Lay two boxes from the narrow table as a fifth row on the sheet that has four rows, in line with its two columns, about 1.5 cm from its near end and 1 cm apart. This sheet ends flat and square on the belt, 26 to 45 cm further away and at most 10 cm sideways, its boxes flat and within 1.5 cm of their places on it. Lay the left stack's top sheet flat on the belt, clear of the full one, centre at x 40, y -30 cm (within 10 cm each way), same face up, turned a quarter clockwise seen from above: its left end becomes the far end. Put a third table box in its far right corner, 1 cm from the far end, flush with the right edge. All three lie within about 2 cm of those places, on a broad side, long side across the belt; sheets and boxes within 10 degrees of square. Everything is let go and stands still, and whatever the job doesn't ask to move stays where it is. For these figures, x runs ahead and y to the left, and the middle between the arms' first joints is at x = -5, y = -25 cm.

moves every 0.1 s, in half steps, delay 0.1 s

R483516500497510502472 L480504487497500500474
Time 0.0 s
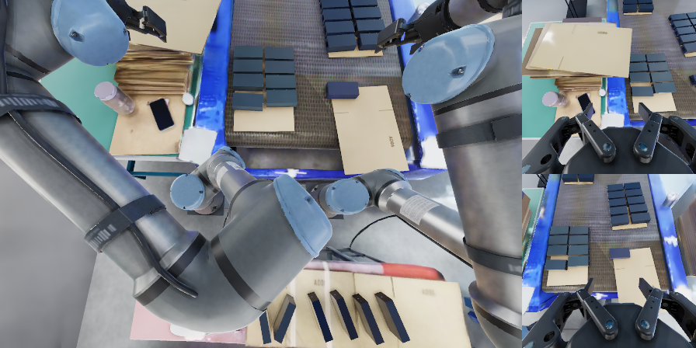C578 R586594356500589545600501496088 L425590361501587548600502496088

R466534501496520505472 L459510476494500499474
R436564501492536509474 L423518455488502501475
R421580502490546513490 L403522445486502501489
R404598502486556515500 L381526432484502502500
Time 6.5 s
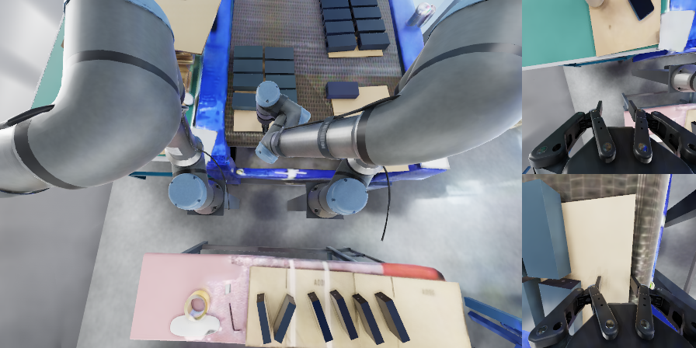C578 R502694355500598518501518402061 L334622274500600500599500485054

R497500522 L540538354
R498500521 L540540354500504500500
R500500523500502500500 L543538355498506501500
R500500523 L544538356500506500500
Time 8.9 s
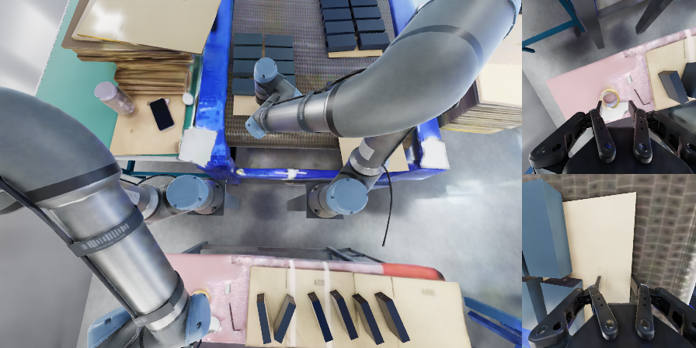C578 R500694377500598518499518402061 L438669160500600500594500466054

R501502522 L639548445500506500500
R501502522 L639548445500506500500
R501500522 L639548445
R501500522 L639548445500506500500
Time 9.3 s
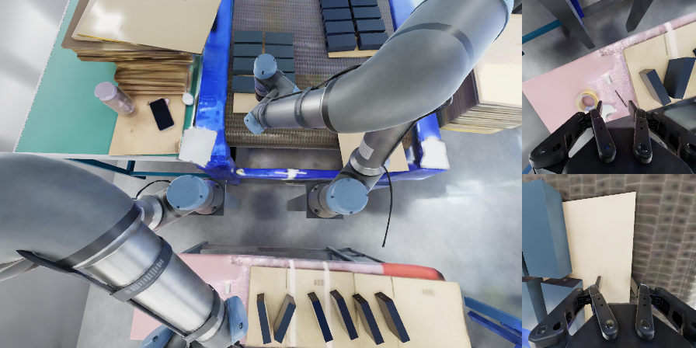C578 R500694381500598518499518402061 L463677150500600500593500463054

R500500523 L639548445
R501502522 L639548445500506500500
R500502523 L639548445
R501502522 L639548445500506500500
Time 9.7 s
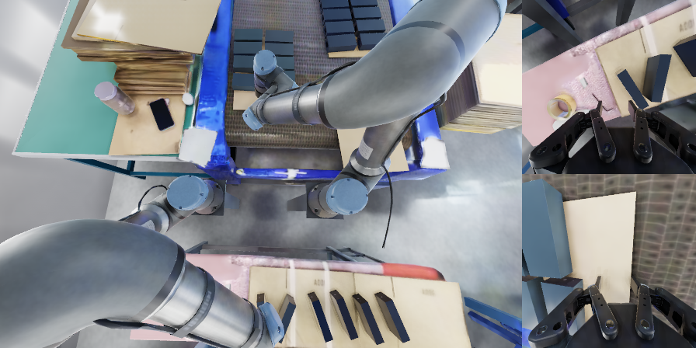C578 R500694385500598518499518402061 L489686140500600500592500460054

R501500522 L631546448
R501500522499502498500 L624544451500506500500
R501500522 L592532463
R500502523 L569524472
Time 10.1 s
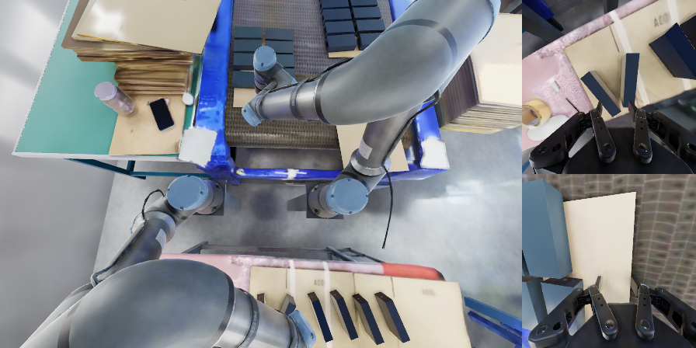C578 R500694388500598518498518402061 L512694131500600500590500457054

R501502514 L532512489
R502502506 L514506495
hold
hold
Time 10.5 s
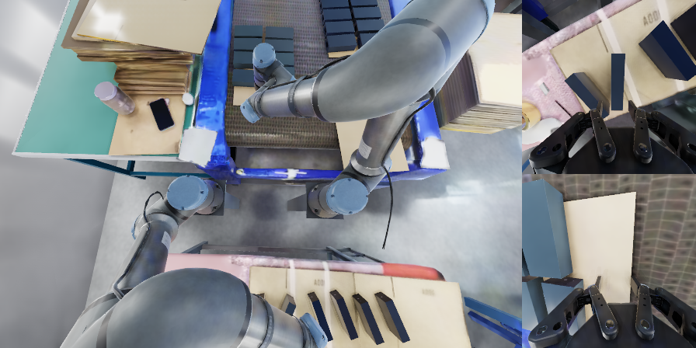C578 R500694391500598518498518402061 L518696128500600500590500457054

hold
R502502506 L502522496
R501504514 L505544494500502500500
R501504522 L508560491
R500500500 L500500500
R500500500 L500500500
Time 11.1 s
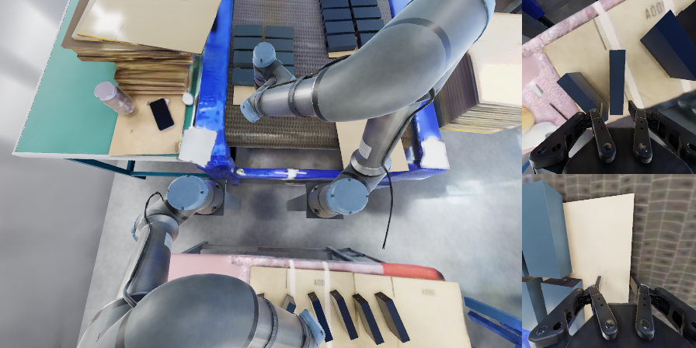C578 R500694392500598518498518402060 L519703127500600500590500456054

R503500475 L498492501
R506502478 L502516499
R500496493
hold
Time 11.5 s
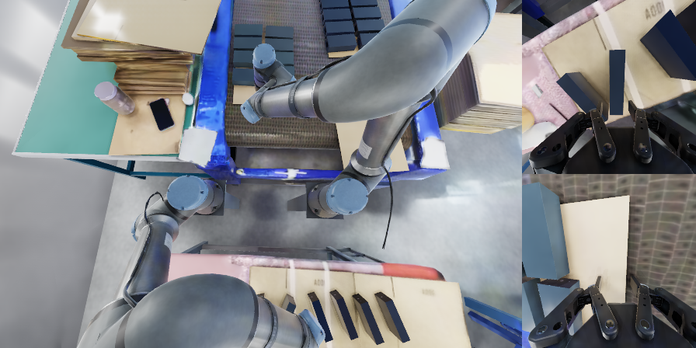C578 R500694390501598518498518402060 L519702127500600500590500456054

hold
hold
R498498501500500500490 L505516496
R498500501500500500490 L508534494
R498500501500500500491 L508546494
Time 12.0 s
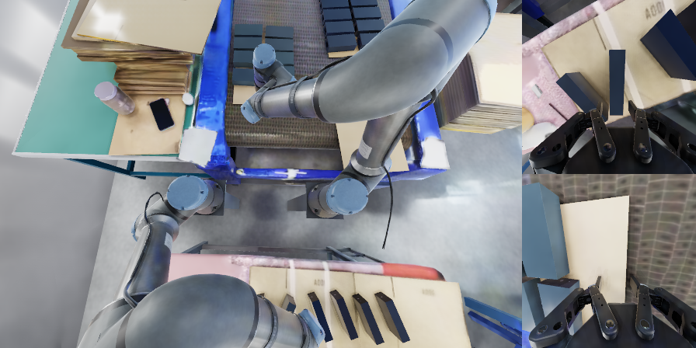C578 R500694390501598518498518402055 L519704127500600500590500456054

L504544499
L502542499
R500504500 L500544500
L500542500
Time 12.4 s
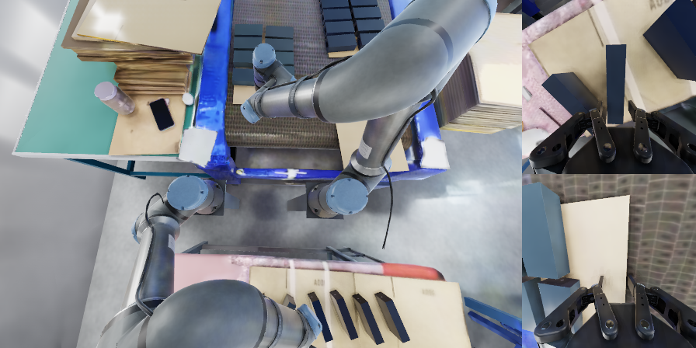C578 R500694390501598518498518402050 L520712127500600500590500456054

R500504500501498502500 L498540501
L498526501
L498514501
L500504500501500502460
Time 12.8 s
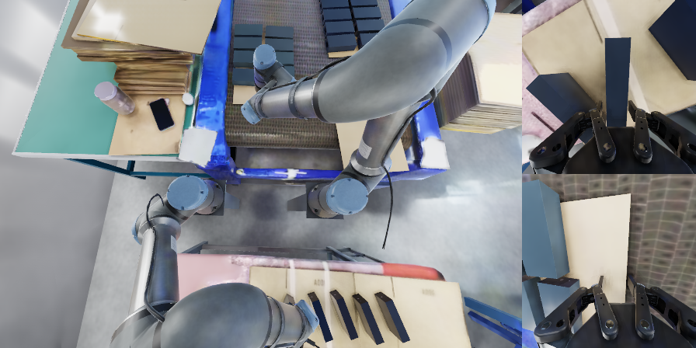C578 R500694390500598518499518402050 L520717127500600500590500456054

L500504500501500502460
L500502500500500500460
L500500500500500500461
L500500500500500500465
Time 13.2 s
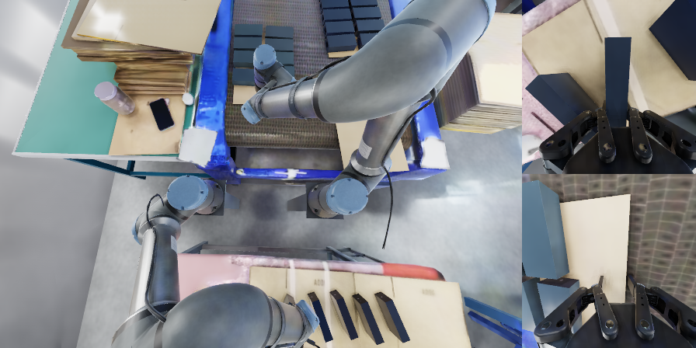C578 R500694390500598518499518402050 L520717127500600500590500456035

L500500500501500502465
L500500500500500500465
hold
hold
